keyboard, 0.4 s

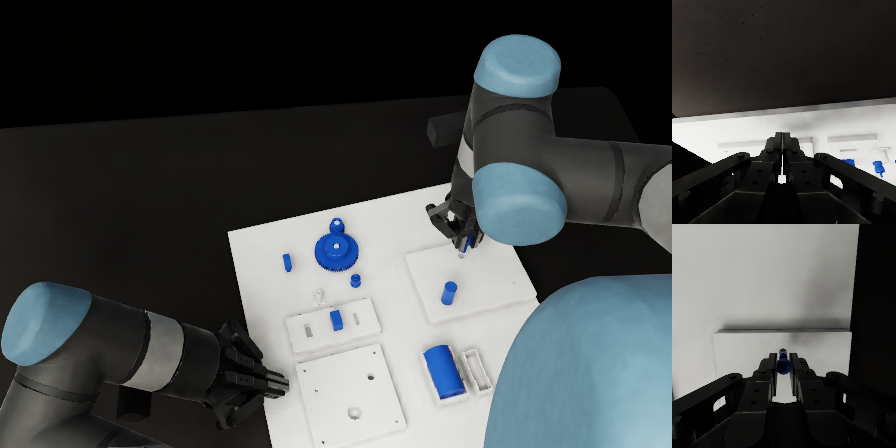R 172 686 452, 0 100 -1, 96 0 26, 12. L -77 722 263, 67 74 6, -9 0 100, 1. Camera 755, 0 82 57, 100 0 0

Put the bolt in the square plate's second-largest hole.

R> r21 x11 L> x1
